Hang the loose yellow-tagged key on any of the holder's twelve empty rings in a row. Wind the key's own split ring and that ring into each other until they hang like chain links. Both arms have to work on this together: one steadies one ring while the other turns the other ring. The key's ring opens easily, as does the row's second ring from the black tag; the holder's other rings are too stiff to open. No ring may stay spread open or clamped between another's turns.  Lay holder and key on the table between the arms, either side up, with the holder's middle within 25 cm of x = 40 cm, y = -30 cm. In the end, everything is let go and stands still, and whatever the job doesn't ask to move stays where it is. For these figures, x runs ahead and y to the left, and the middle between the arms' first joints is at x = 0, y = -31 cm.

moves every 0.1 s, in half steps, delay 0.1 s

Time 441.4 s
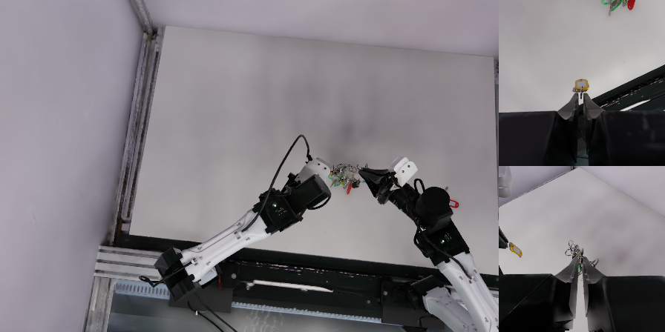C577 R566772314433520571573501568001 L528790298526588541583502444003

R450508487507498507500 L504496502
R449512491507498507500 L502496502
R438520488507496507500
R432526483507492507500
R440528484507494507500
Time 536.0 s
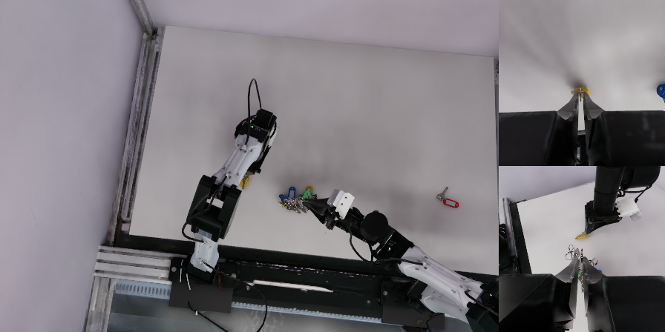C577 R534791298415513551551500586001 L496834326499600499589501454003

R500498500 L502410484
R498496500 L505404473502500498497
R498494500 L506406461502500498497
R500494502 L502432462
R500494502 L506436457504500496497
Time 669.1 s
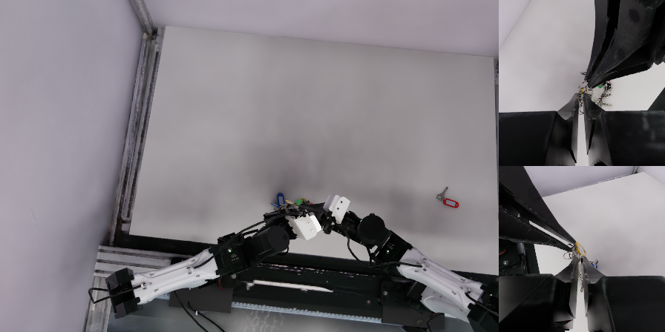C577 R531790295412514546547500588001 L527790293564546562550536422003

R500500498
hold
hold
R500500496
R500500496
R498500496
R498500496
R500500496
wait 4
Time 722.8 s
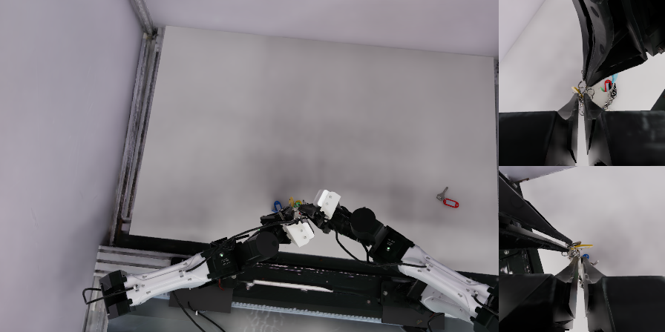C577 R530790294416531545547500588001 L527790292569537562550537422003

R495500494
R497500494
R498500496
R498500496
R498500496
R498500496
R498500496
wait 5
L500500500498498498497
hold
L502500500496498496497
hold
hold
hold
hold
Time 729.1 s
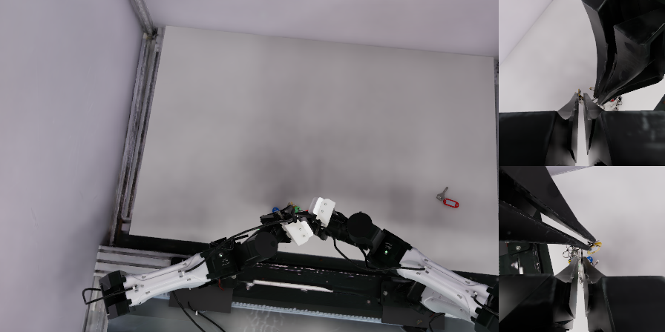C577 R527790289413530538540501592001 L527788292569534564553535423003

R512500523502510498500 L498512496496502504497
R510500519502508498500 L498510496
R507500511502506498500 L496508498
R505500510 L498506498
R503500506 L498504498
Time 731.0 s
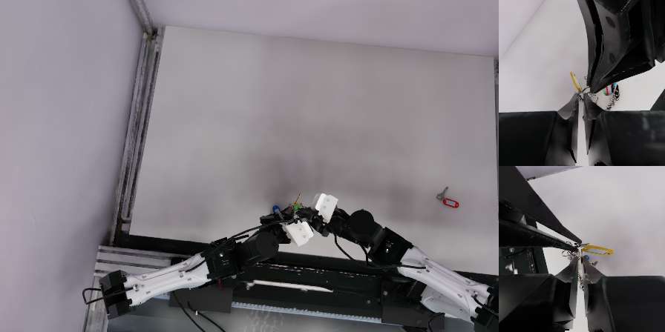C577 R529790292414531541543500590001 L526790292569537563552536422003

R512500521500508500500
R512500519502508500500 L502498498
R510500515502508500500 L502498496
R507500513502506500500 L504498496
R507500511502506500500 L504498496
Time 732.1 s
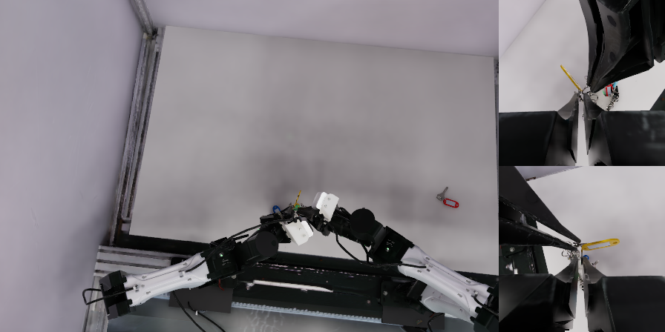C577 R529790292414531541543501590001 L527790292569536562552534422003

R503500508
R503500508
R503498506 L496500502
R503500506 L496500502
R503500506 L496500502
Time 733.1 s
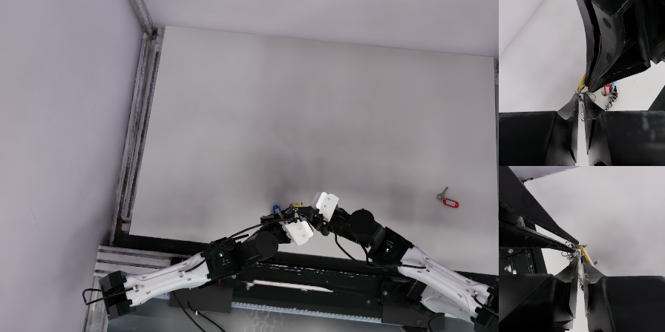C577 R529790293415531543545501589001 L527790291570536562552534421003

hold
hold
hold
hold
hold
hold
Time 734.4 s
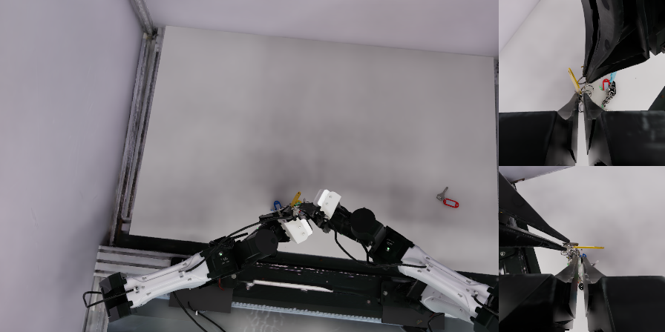C577 R531790296417531547549498587001 L526791292569539561551533421003

R488500481496488502500 L496472519504500496497
R490500483496490502500 L496466519506500495497
R490500485496490502500 L493466513508500495497
R493500487496494500500 L491470507508500497497
R493500491 L492476497508500497497
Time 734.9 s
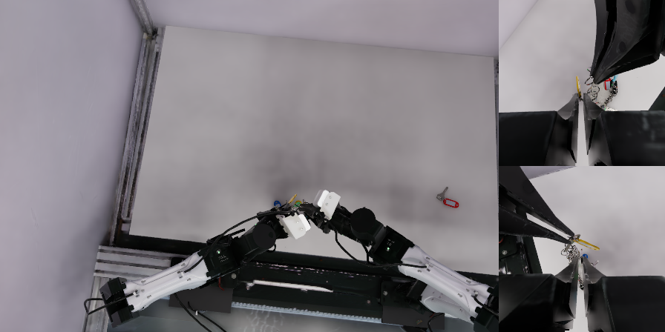C577 R530790294416531545547499588001 L524790294568540561552532421003

R495500494 L491478493508500497497
L497480490508500495497
L503484494508498495497
L506490497508496495497
L506494499506494495497
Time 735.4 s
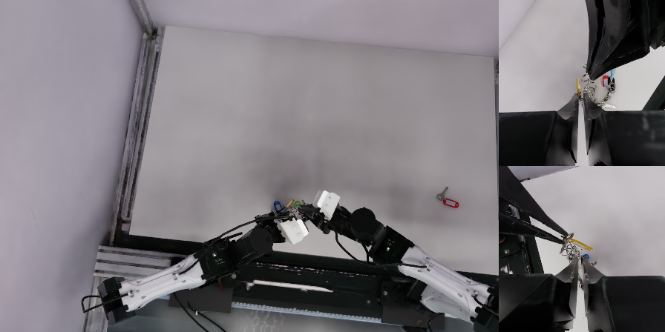C577 R530790294416531544546499589001 L524789290570540559549533419003

L506496503506494495497
L509500507506492495497
L509502509504492496497
L513504509503492494497
L511502509503494494497
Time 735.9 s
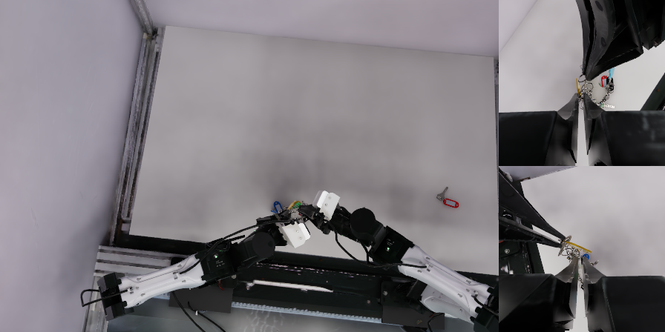C577 R530790294416531544546499589001 L524790289570540559549534420003

L509498509505494491497
L507498511505494491497
L505498510505494493497
L505498510503494494497
L505498510503494494497
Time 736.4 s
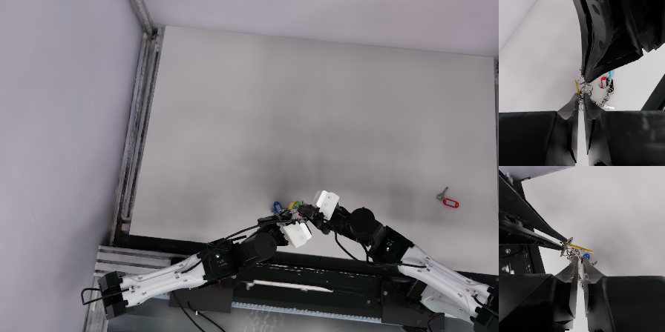C577 R530790294416531543546500589001 L525789290570539560550534420003

L505498508503496494497
L505498506504496496497
L502498504
L502496502
hold
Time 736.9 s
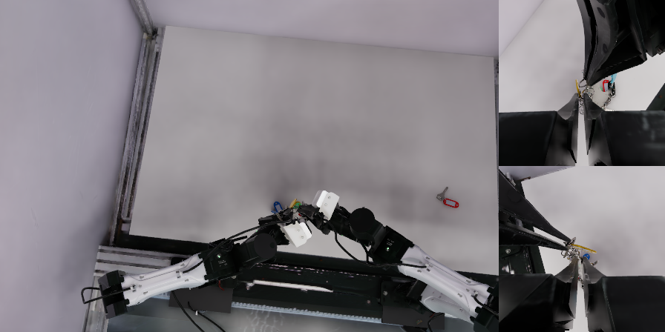C577 R530790294416531543546500589001 L526789291569536562553534422003

hold
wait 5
L502504500
R500500498 L502504500
L504504500
L504502500
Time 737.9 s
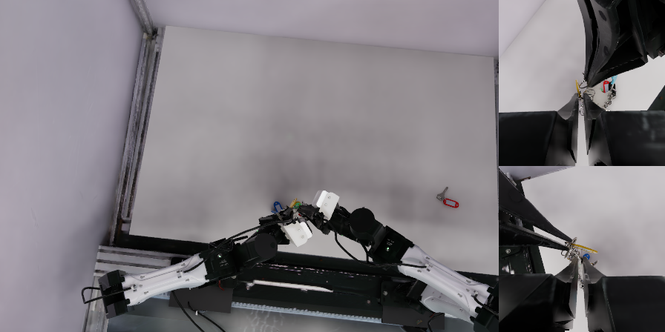C577 R530790294416531543546500589001 L526789291569536563553534422003

hold
hold
hold
hold
hold
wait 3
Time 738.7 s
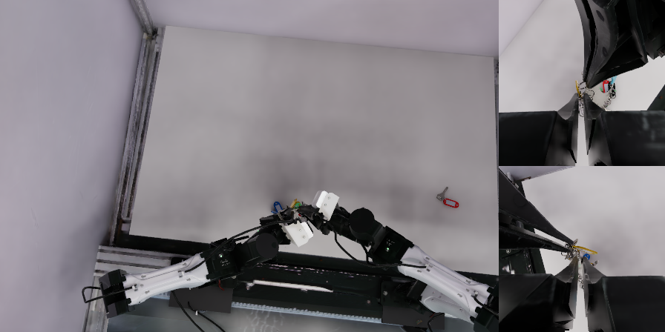C577 R529790293416531543546500589001 L526790291569537562552534422003

hold
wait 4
R500500500502498502500
hold
R498500498
R500502496 L500502500498500498497
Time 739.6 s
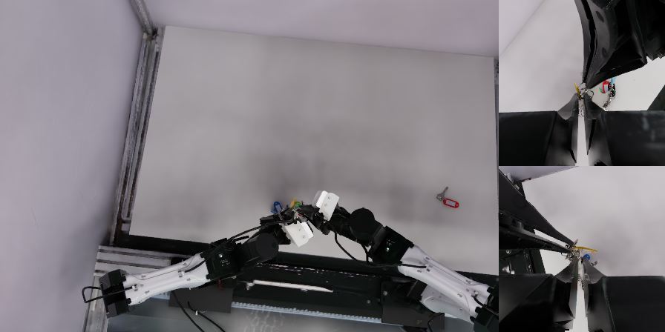C577 R529790294415531544546500589001 L526790291569536562552534422003

R500504496
R499504494
R499504494
R500504496
R502506496
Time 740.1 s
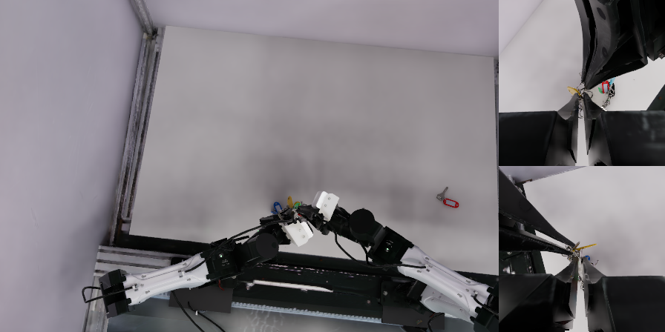C577 R529789293415530543545500589001 L526790291569537562553534422003

R502506498
R502506498
R502504498
R502504498
hold
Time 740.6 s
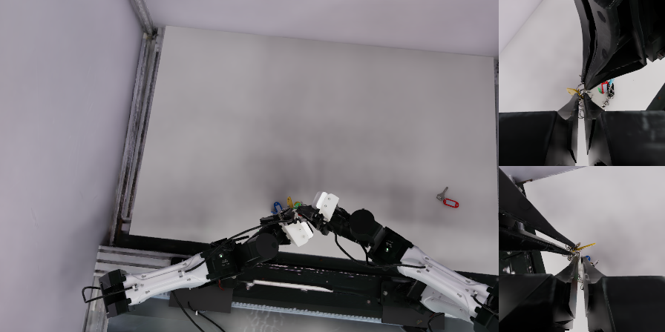C577 R529790293415530543545500589001 L527790290570537562552533421003

hold
hold
hold
L498498500
L496498498
L496498500
L496498500
L496498500
L494498501
L494498503
L494498503
L496500502
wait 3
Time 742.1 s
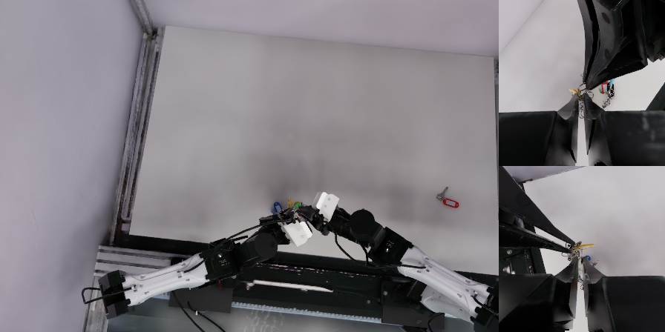C577 R529790293415530543545500589001 L526790291570536562553533422003

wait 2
L500496500
L500494500
L500494500
L500494500
L500494502
L500496502
L502494500
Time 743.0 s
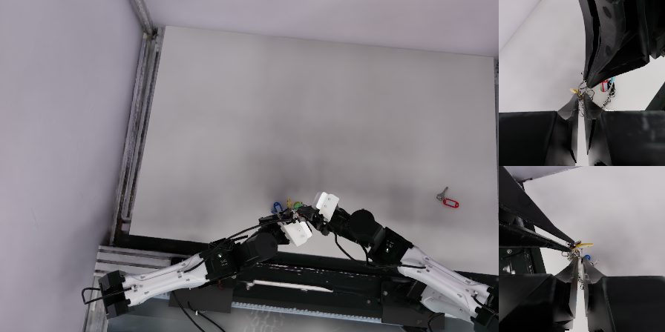C577 R529790293415530543545500589001 L526790291569538562553533422003

L502494500
L502494500
L502494500
L502496500
hold
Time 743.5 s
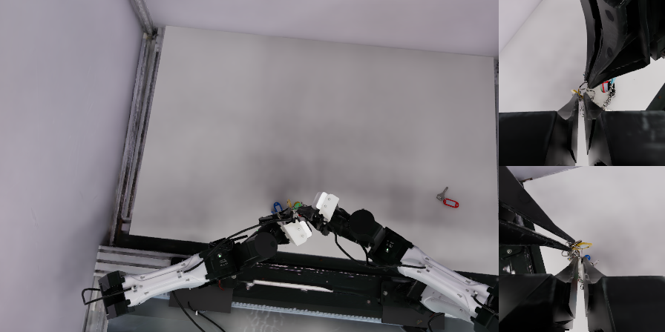C577 R529790293415530543545500589001 L526790291569537562553533422003

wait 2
L502500498498500498497
L502500498496498496497
L502500498495498494497
L502500498493496493497
L502500498493496493497
L502502498493496495497
L502502498494498497497
L502502498496498496497
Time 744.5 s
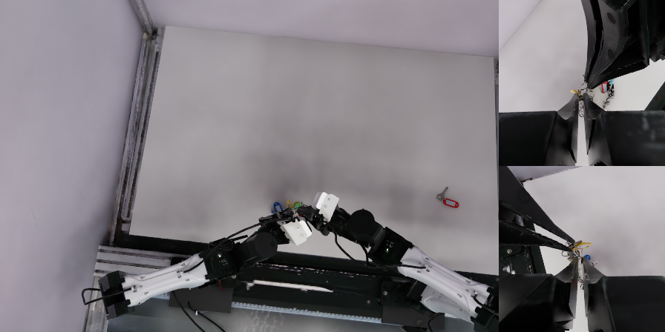C577 R529790293415530543545500589001 L526790291569537562554531422003

hold
hold
hold
hold
hold
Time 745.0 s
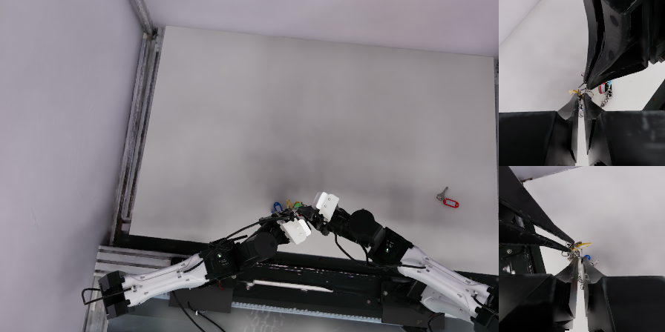C577 R529790293415530543545500589001 L526789291569537562555529422003

hold
R500500498
R498500496500498500500 L500502500498500500497
R498500496
R495500494
R497500494
R498500496
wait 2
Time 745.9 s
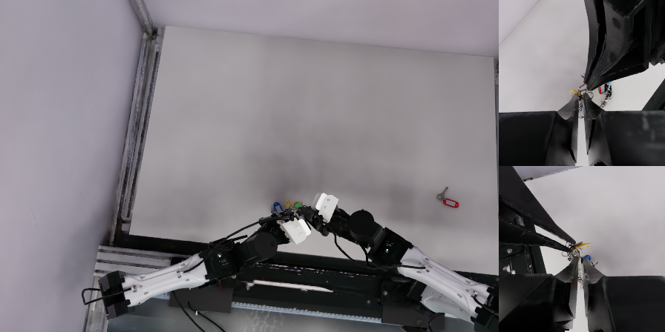C577 R529790292415530543545499589001 L526790290569537562555528421003

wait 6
R498500496
R495498494498498500500 L500498502502500500497
R497500494
R498500496
R498498496
R498500496
R498498496
R498500496
R498498496
R498500496
R498500496
R498498496
R498498496
R498498496
R498500496
R498498496
R498498496
R498500496
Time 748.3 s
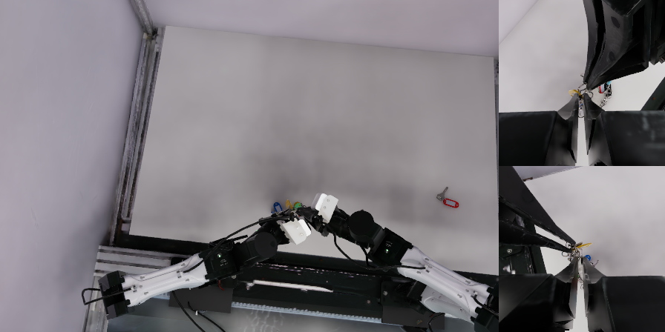C577 R529790292415531543545499589001 L526790290569538561554529421003

R498500496
R498498496
R498500496
R498500496
R498498496
R498500496
R498500496
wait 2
R498500498
R498498500 L500500500502500500497
R500498500
R500500500 L500500500502500502497
L498504500
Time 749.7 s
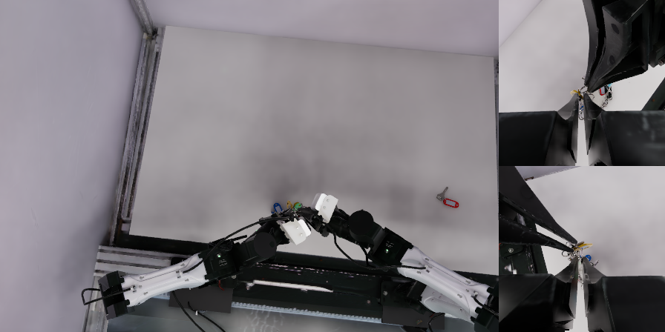C577 R528790290413531539541502591001 L527787291571534562555528421003

R506498517504508500500 L494514497499500508497
R508498523506510497500 L492516497499500508497
R511496525508512497500 L492516497499500508497
R511496525508512497500 L492516497499500508497
R508496521508510497500 L492516497499500508497
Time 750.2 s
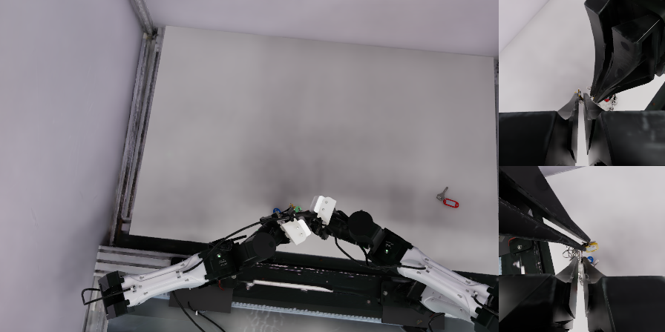C577 R528790289413531537540503592001 L527787291570534562555529422003

R508496519506508497500 L494514499499500506497
R505498514506506499500 L496512498
R503498510 L498508498
R501498506
R500498504
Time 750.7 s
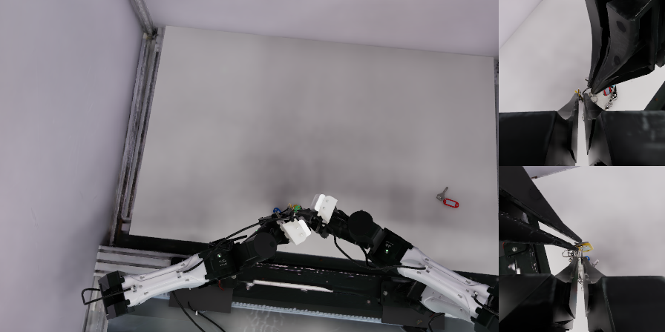C577 R528790291414531541543501590001 L526790291569537562555530422003

hold
hold
hold
hold
hold
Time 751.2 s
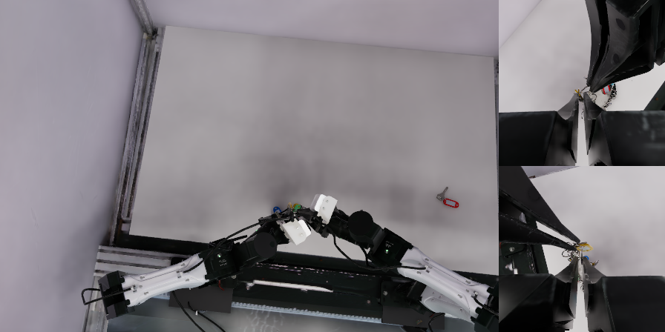C577 R528790291414531541543499590001 L526790291569537562554530422003

hold
hold
hold
hold
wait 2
R502504500
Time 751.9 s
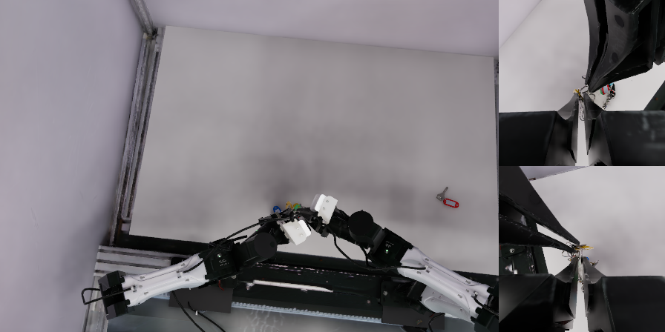C577 R528789292414530542543499590001 L526790291569537562554530422003

R502504500
R502504500
R502504498
R502504498
R502504502
R505504506498502498500
R507504507
R507504509
R509504511498504498500 L502500498500498500497
R509504513 L502500498502494500497
R507504509 L502502496504490500497
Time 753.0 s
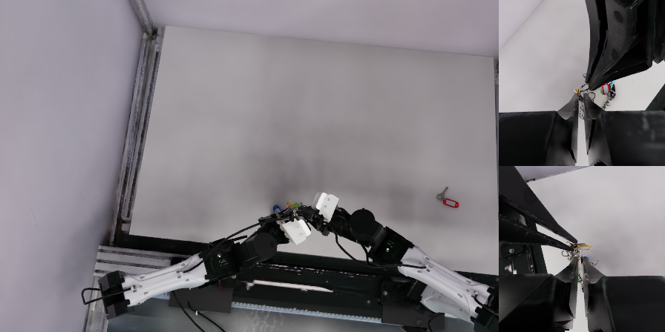C577 R529789293414530542544500590001 L526789290569536563555531422003

R502504502 L500502500506484499497
R500504496 L497502506506478499497
R497504494 L495502509508474497497
R497504494 L493500511508474497497
R497504494 L493498511508472495497
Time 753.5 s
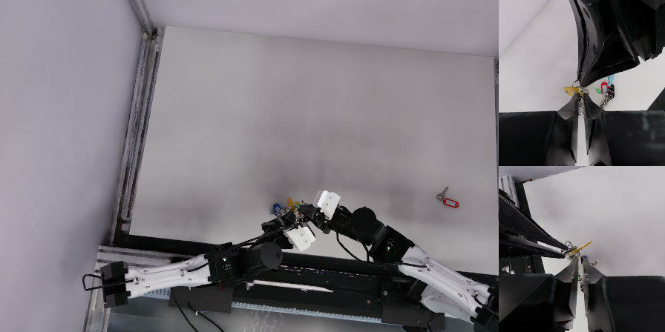C577 R530789294415530543545500589001 L527790289565533568558535427003

R497504492 L491496513508474495497
R497506492 L491496511506476495497
R497504494 L491496511504480496497
R497504492 L491498511502484496497
R497504492 L491498511502488496497
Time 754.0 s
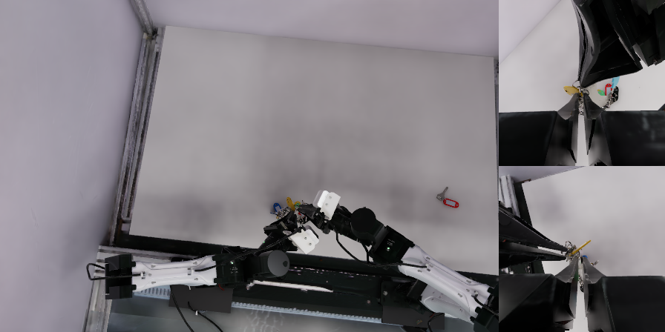C577 R530789294415530544546499589001 L528790289559531575565538434003

R497504494 L493498509500490496497
R497504494 L493498507500492498497
R499504494 L494500505
R500504496 L496500502
R500504496
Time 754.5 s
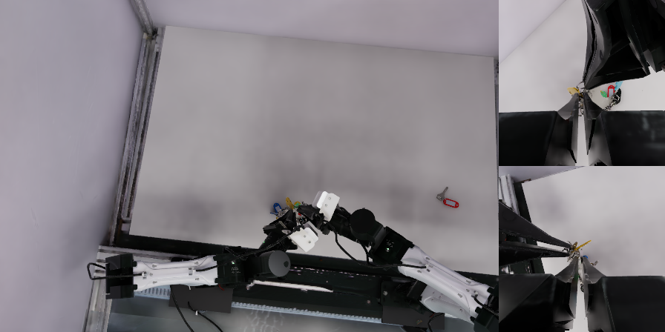C577 R529789293415530544546499589001 L527790290556529577568537437003

R500504498
hold
hold
hold
hold
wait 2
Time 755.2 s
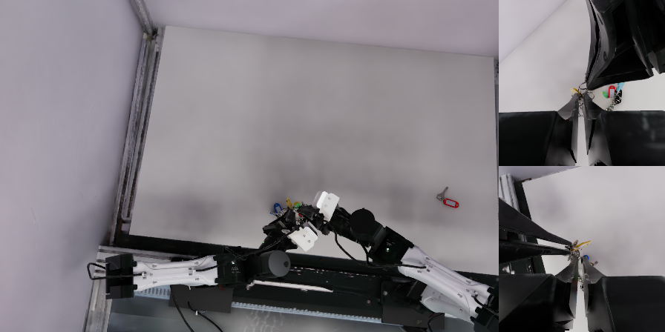C577 R529790293415531544546500589001 L527790291556529578568537437003

hold
hold
hold
hold
hold
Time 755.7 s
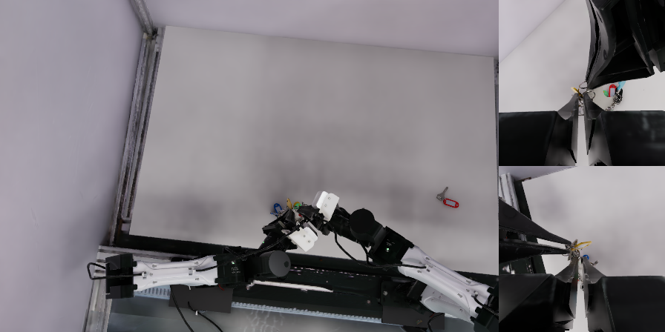C577 R529790293415531543546500589001 L526790290556530578568537437003

L502496500
R500498500 L502496500498500496497
R498498498502498500500 L502496500497500494497
L504498500495500492497
R498498496 L504498498495498490497
R498498496 L504500498495500492497
R495498494 L504500498497500494497
R498500496
R498498496
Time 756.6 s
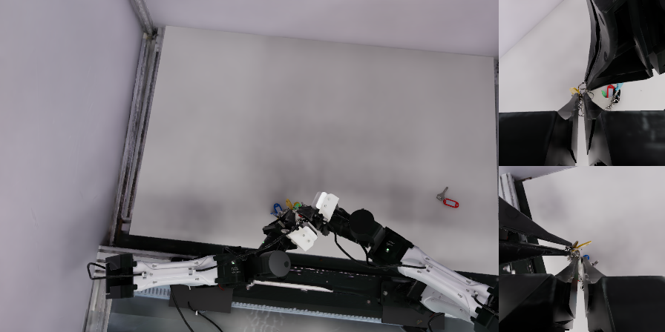C577 R529790293415531543545500589001 L527790290556530577569535437003

hold
hold
hold
hold
hold
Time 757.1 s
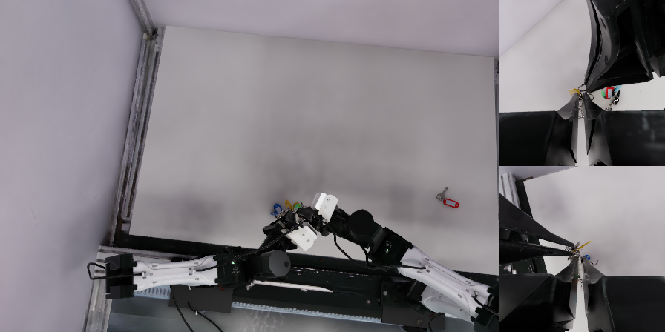C577 R529790292415531543545500589001 L527790290556530577569534436003

hold
hold
hold
hold
hold
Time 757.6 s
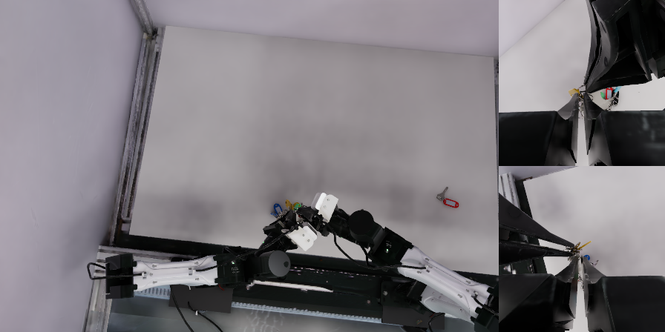C577 R529790292415531543545500589001 L527790290557529577570533436003

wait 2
L498504500
L498504500
L496504498
L496506498
L496506498
L494506501
L496506500
L494506501
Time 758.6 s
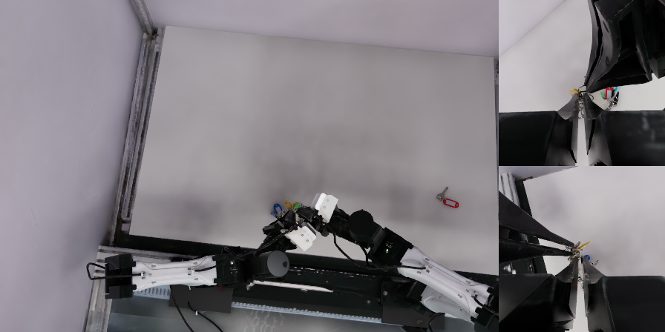C577 R529790292415531543545499589001 L527790290557529577570533436003

L496506500
L496506502
L496504500
L498506500
L498504500
L498504500
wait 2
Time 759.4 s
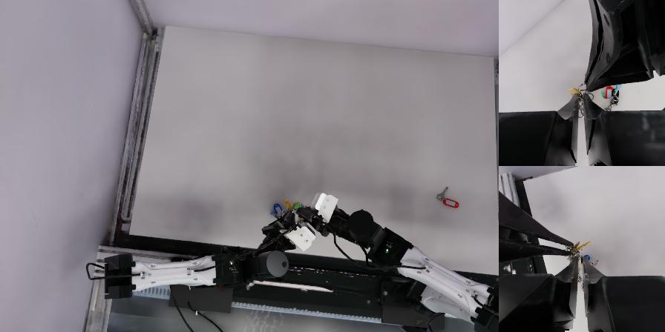C577 R529790292415531543545499589001 L527790290557529577570533436003

hold
R498500498500498502500
R495500494
R495500490500496500500
R493500489
R493500489
R493500491
R493500491
R495500490
R495500490
R495500490
R495500490
R495500490
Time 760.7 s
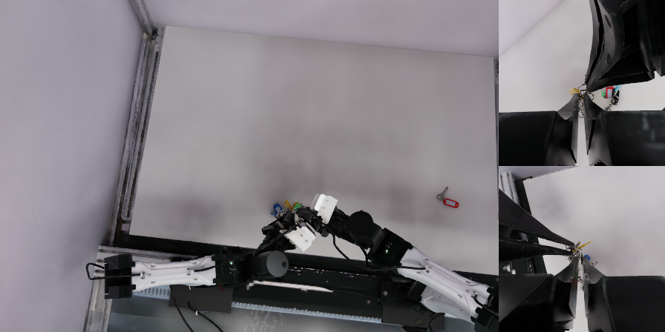C577 R529790292415531543545499589001 L526790290557529577570533436003

R495500490 L500500502500500502497
R495500492
R495500492498494502500
R495500492498494502500 L500500500502502504497
R495500492
R495500492
R495500492
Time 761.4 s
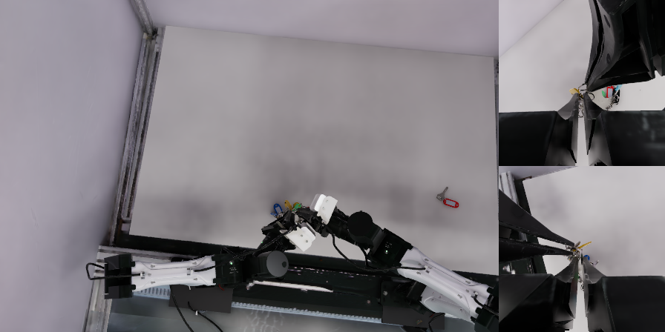C577 R529790292415531543545498589001 L526791290557530577569534436003

R495500492
R495500492
R495500492
R495500492
R497500494
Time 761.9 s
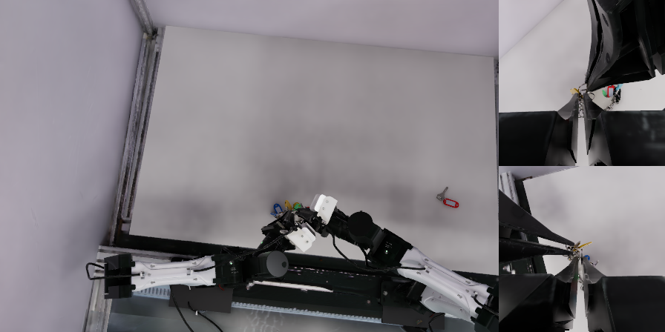C577 R528790292415531543545498589001 L526791290557530577568535436003

R497500494
R497500494 L502496502
R497500494 L502496502
R498500496 L502496502
R497500494 L502496500497498494497
R497500494 L502496500495496492497
R498500496 L502496500495496492497
R498500496 L502496500497496492497
R498500496 L502496500497496492497
R498500496 L502496500497496492497
R498500496 L502496502497496492497
R498500496 L502496502497498492497
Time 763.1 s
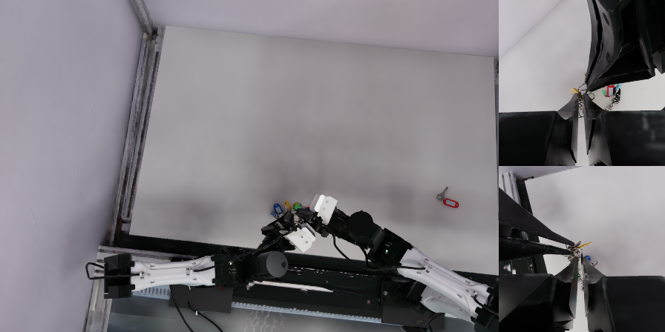C577 R528790292415531542544499590001 L526791290557530577568535436003

R498500496 L502496502497498492497
R498500496 L502496502497498492497
R498500496 L504496502497498494497
R498500496 L504496500497498494497
R498500496 L504496500497498494497
R498500496 L504494500497498492497
R498500496 L504492500497498492497
R498500496 L504492500497496492497
R498500496 L504492500497498492497
R498500496 L504492500497496492497
R498500496 L504492502497496492497
R498500496 L504492500497498492497
R498500496 L504492502497496492497
R498500496 L506492499497498492497
R498500496 L506492499497498492497
R498500496 L504492500497498492497
R498500496 L504494502497498492497
R498500496 L502496502497498492497
R498500496 L502496502497498494497
R498500496 L502496502
R498500496 L502496502500498498497
L502494502
R498500496 L500494504502500500497
L500494504
R498500496 L500494504
R498500496 L500494504502500502497
L500494504
L500494504
L500494504
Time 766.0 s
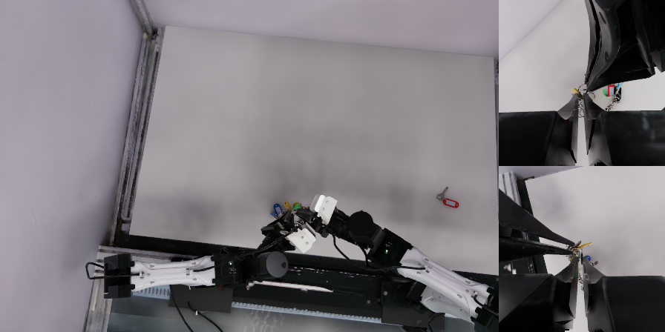C577 R528790292415531542544499590001 L526791290557530576567537435003

R498500496 L500494504
R498500496 L500494504
L500494504
L500494504
L500494504
R498500496 L500494504500498496497
R498500496 L502494504497496492497
L502494502495496490497
R498500496 L502496502493494489497
R498500498 L502496502495494488497
L502496502495494488497
R500500498 L502496502495496490497
R500500500 L502496502495496490497
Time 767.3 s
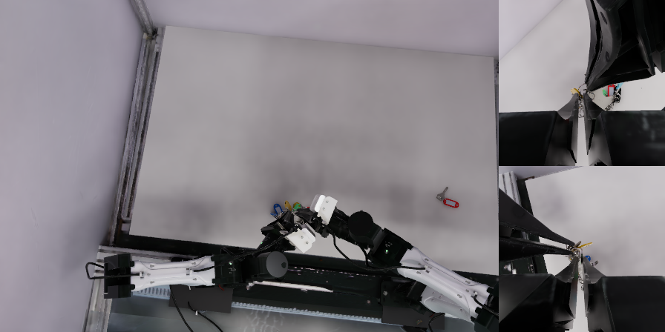C577 R528790292415531542544499590001 L526791289557530576567536436003

L502496502495496490497
L502494502495496490497
L502496502497496492497
L502496502497498494497
L502496502
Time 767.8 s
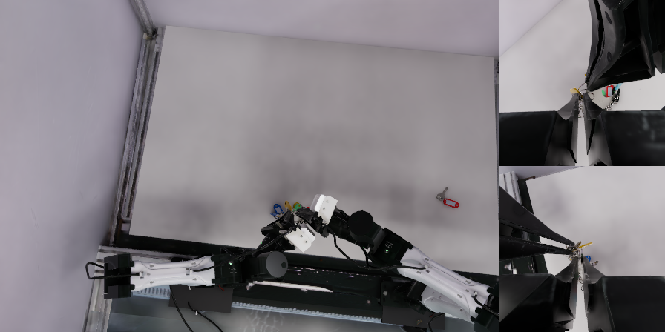C577 R528790291414531541543499590001 L526791289557530577569534436003

L502496502
L502496502
L502496502
L502496502
L502496502
R500500502498502500500 L502496502
L502496502
R502500504 L502496502
R502500504 L502496502
L502496502
L502496502
L502496502
L502496502
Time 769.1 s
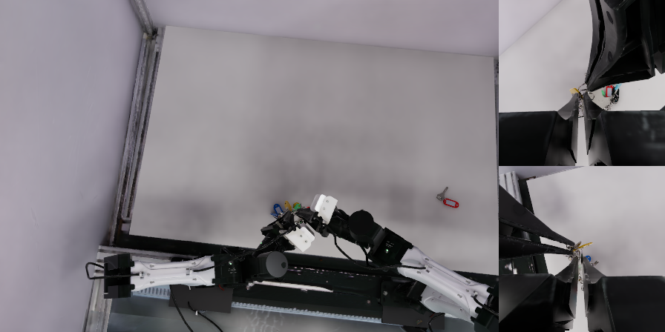C577 R528790291414531541543499590001 L526791289557530577569533436003

L502496502
L502496502
L502496502
L502496502
L502496500
L502496500
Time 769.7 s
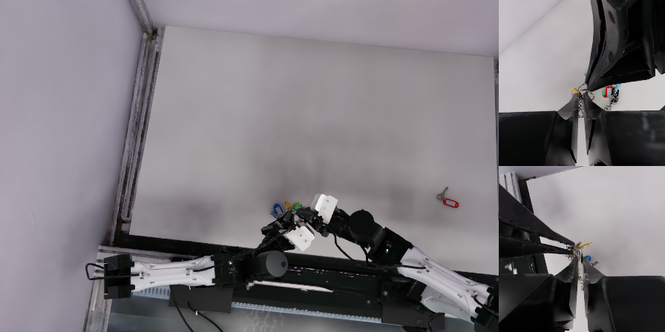C577 R529790292414531541543500590001 L526791290557530577569532436003

L502496500
L502496500
L502496500
L502496500
L502496500
L502496500
L502496500
L502496500
R505498508502504500500 L502496500
R507498513502506500500 L502496500498498496497
R510500517502508500500 L502496500
R512498521502508500500
R514500523502508498500
R512500521502508498500
R512498519504508498500
